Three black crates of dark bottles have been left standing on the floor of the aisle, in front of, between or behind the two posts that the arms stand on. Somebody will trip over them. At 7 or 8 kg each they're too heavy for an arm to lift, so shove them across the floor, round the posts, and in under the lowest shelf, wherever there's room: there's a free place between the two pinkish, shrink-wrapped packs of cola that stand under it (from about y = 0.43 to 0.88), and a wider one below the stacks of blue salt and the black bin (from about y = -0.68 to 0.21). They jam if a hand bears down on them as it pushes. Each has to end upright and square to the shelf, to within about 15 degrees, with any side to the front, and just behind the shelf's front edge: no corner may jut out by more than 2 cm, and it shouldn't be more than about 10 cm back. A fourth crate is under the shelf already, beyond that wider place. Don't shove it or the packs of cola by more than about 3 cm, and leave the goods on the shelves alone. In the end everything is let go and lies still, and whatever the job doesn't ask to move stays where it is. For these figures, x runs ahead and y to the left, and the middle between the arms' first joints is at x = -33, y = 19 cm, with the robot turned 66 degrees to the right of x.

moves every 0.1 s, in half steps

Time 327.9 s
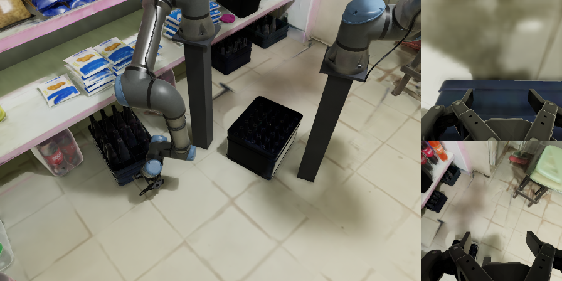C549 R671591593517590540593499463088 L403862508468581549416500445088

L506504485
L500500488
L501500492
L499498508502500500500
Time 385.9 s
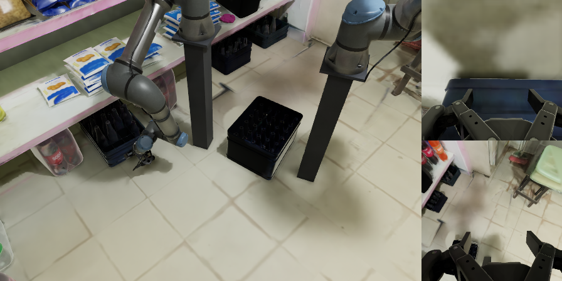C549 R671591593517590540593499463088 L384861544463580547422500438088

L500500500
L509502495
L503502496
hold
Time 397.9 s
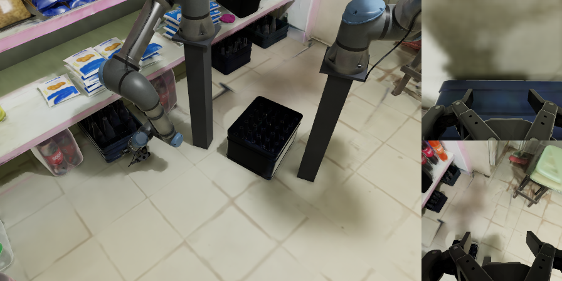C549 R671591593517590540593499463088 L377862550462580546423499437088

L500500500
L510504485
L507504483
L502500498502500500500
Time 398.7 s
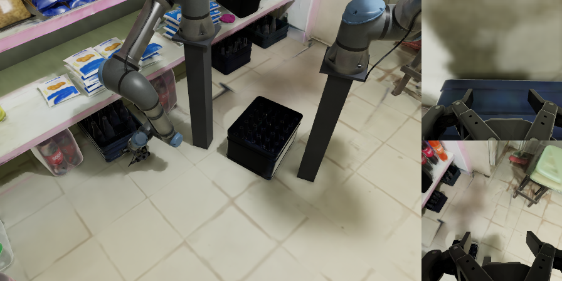C549 R671591593517590540593499463088 L377861551462580547423501437088

L495494519
L495494519
L492494523
L500500500
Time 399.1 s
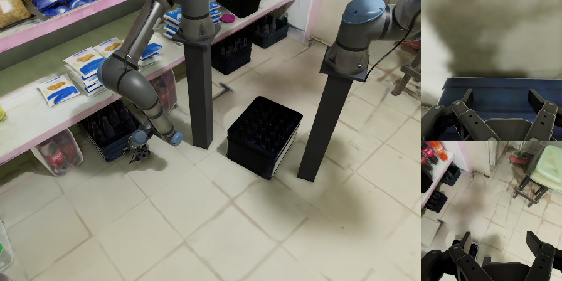C549 R671591593517590540593499463088 L377861553462580546423500437088

L500500500500500500500
L506504489
L503502492
L503502494
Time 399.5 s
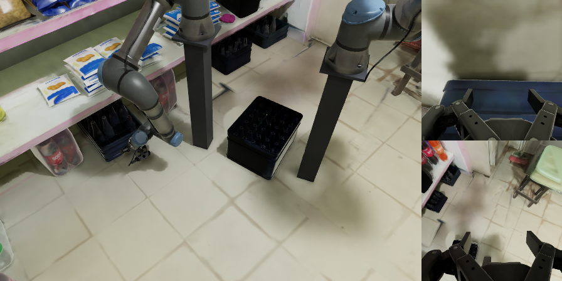C549 R671591593517590540593499463088 L377861551462580547423501437088

hold
L495508493
L488516486502500502500
L488518486
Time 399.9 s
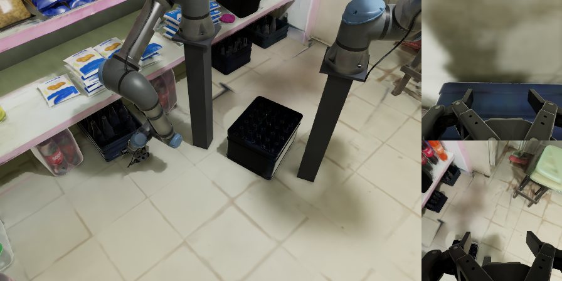C549 R671591593517590540593499463088 L376862549462580547423500437088

L494508501
L498500514
L497496522
L497496522
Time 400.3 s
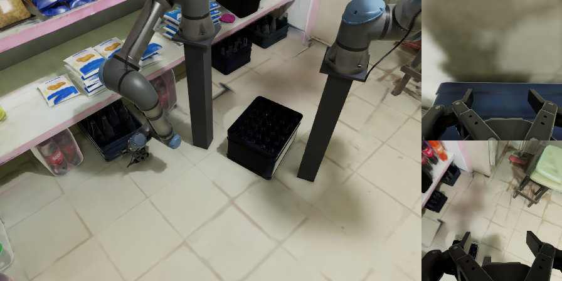C549 R671591593517590540593499463088 L375863551462579547423500437088

L497496522
L497496522
L496496524
L500500500
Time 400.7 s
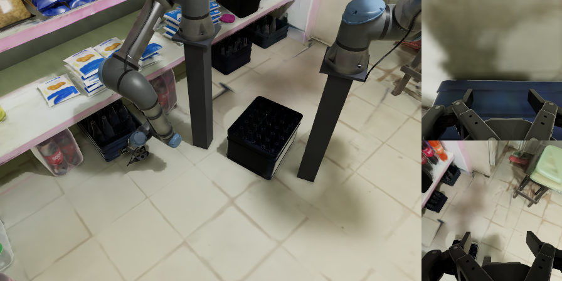C549 R671591593517590540593499463088 L374862552462580546423500436088

L500500500
L506504489
L501502494
L503502494
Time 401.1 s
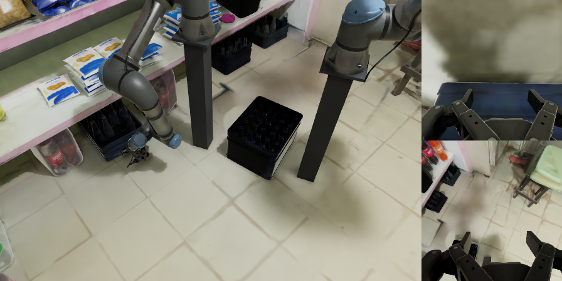C549 R671591593517590540593499463088 L375862551462579547423500437088

L499500508
L498498516
L497496520
L499496522500498500500
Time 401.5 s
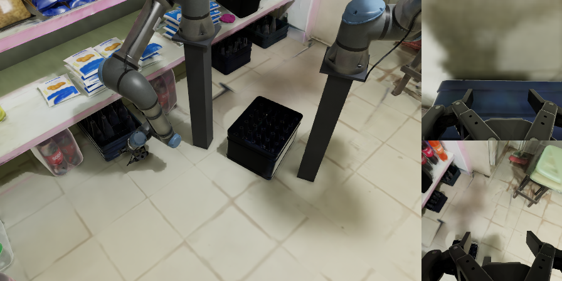C549 R671591593517590540593499463088 L374862552462580547423500436088

L499496522
L496494524
L500500500
L500500500500500500500
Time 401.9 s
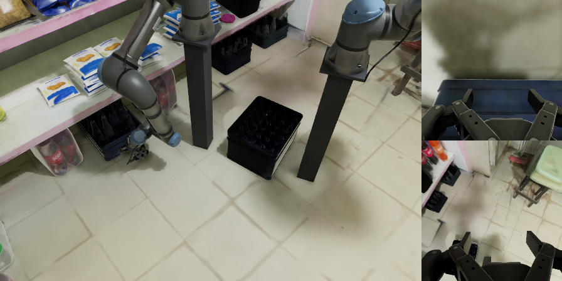C549 R671591593517590540593499463088 L374862553461580546423499436088

L506504489
L499502494
L503502494
L499500506
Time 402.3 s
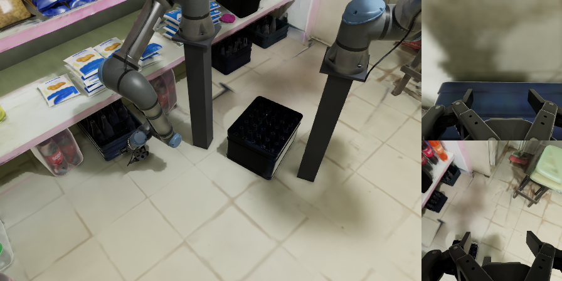C549 R671591593517590540593499463088 L374862551461580546423500436088

L498498514504500501500
L497496520
L497496522
L497496522
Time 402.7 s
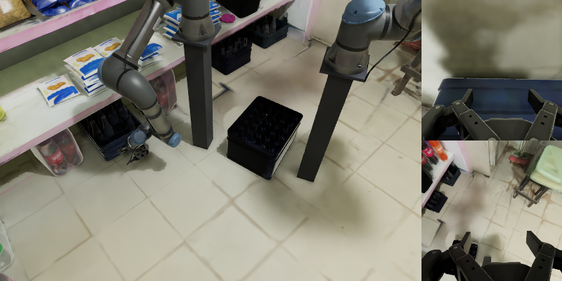C549 R671591593517590540593499463088 L374861554461579547423500436088

L497496522
L500500500500500500500
L500500500
L508504485
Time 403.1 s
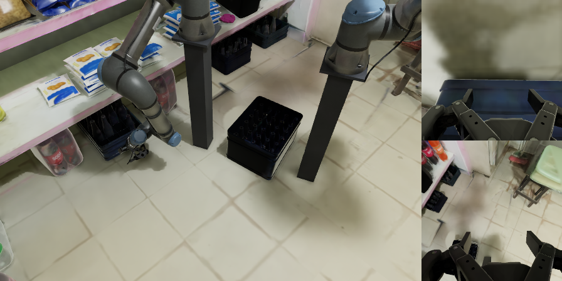C549 R671591593517590540593499463088 L374861553461580546423500436088

L504502490
L501502492
hold
L499498508
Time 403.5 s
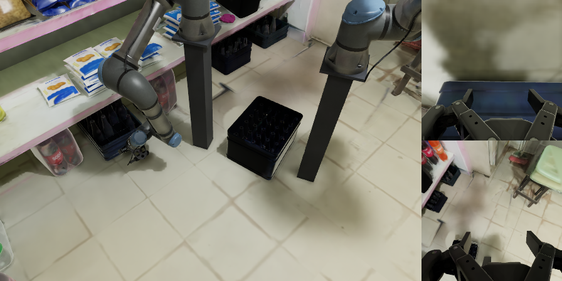C549 R671591593517590540593499463088 L374861552461580546423500436088

L498496516502500500500
L497496520
L495496517
L495496519
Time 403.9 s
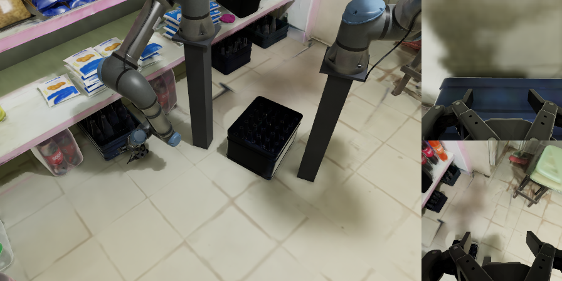C549 R671591593517590540593499463088 L374861554461579547423500436088

L497496522
L500500500500500500500
L500500500
L510502485
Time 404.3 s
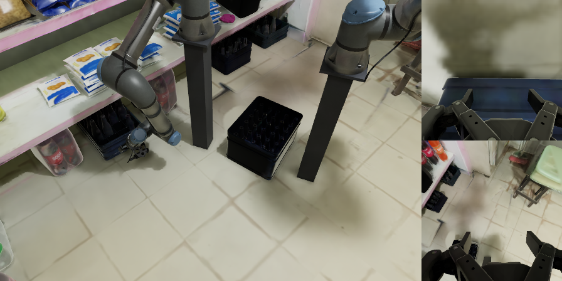C549 R671591593517590540593499463088 L374860555461580546423500436088

L502504486
L501502492
hold
hold
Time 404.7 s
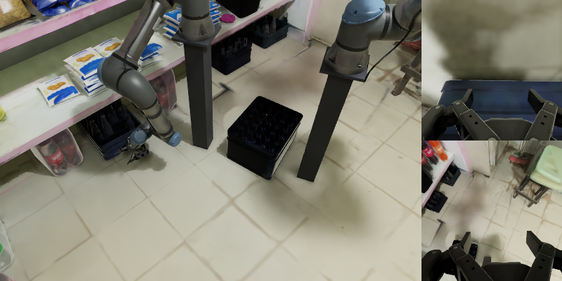C549 R671591593517590540593499463088 L374861553461580546423500436088

hold
L501498508
L498496516504500501500
L495494519
L495496519
L495496519
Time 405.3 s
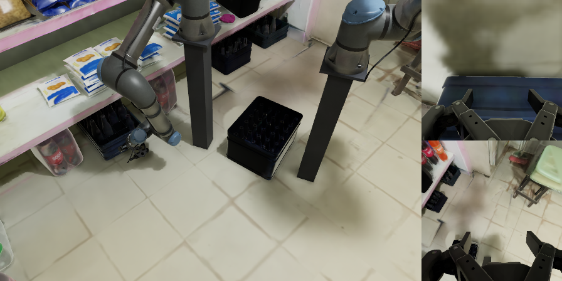C549 R671591593517590540593499463088 L374860556461579547423500436088

L495496519500498500500
L500500500500500500500
L500500500
L509504483
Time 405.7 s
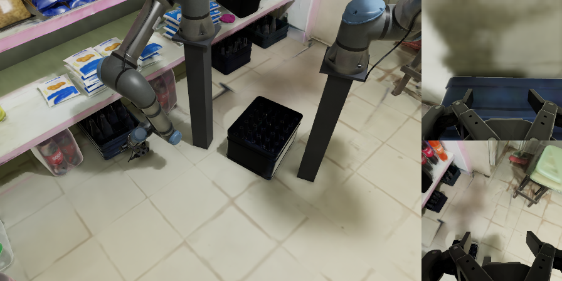C549 R671591593517590540593499463088 L375860556461580547423500436088

L500502486
L496510485
L492518489
L486526484
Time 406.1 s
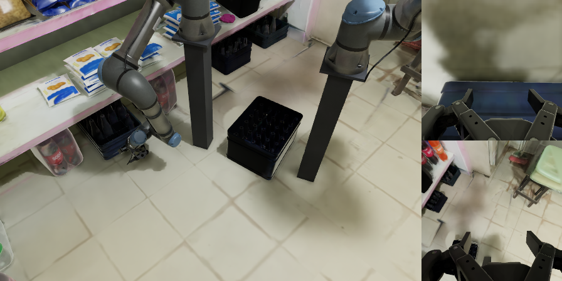C549 R671591593517590540593499463088 L374862553461579547423500436088

L491520491
L493508503
L498498516
L497496522502498500500
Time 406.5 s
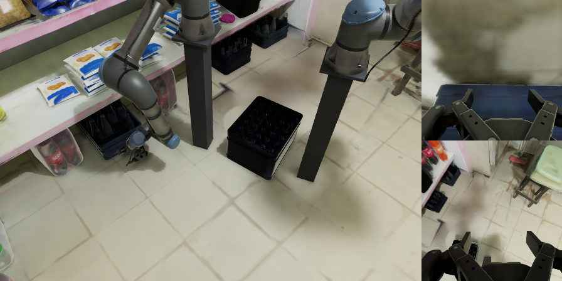C549 R671591593517590540593499463088 L372863554461579547423500436088

L497496520
L495496519
L497496520
L497494522
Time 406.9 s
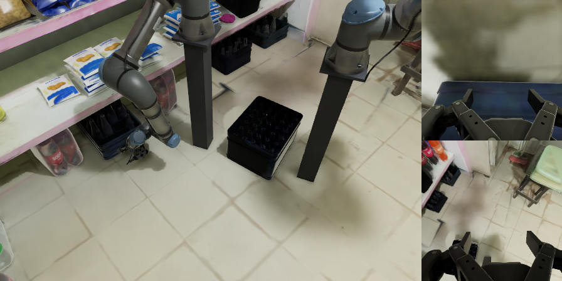C549 R671591593517590540593499463088 L372863555461579547424500435088

L500500500
L500500500
L505502491
hold
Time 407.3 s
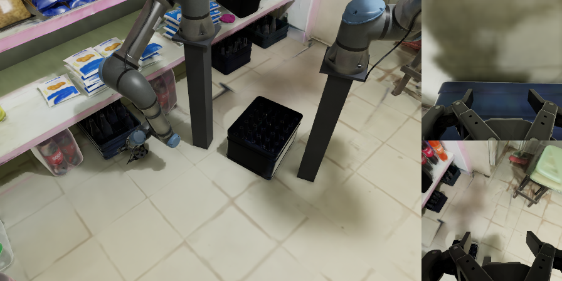C549 R671591593517590540593499463088 L372863555461579547424501435088

hold
hold
L499498508498500500500
L498496514
L495494519
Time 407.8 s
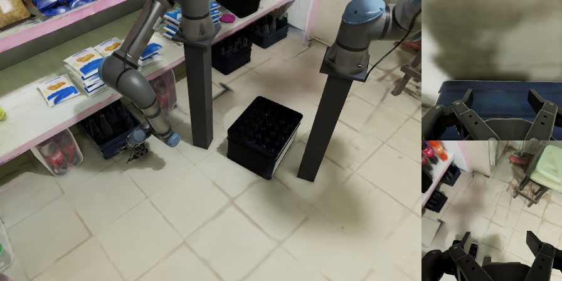C549 R671591593517590540593499463088 L372862557461579546424500435088

L495494517
L493494519500498500500
L500500500500500500500
L500500500
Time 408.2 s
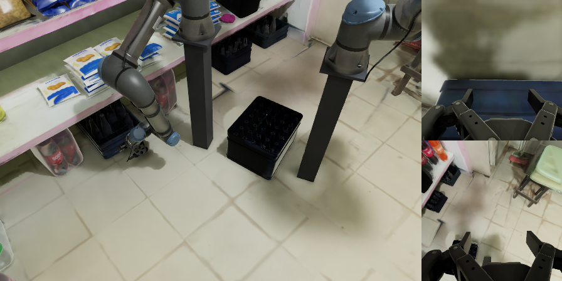C549 R671591593517590540593499463088 L372862557461580545424500435088

L506506485
L499502492
L501502492
L499498506
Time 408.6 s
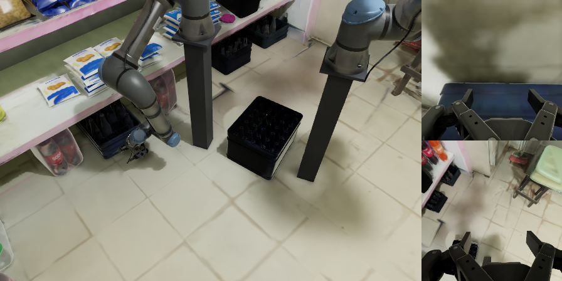C549 R671591593517590540593499463088 L373862556461580546424500435088

L496496512502500502500
L495494517
L493494519502498502500
L495494519
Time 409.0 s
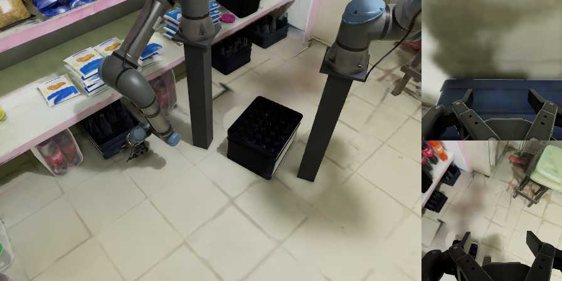C549 R671591593517590540593499463088 L372862558460579546424500435088

L495494519
L500500500
L500500500
L504504486
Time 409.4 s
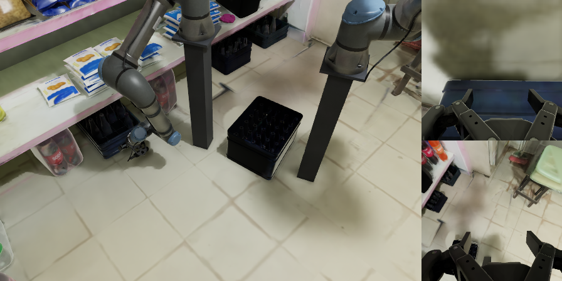C549 R671591593517590540593499463088 L373862558460579546424500434088

L499502492
L503502494
L499500506
L496498514
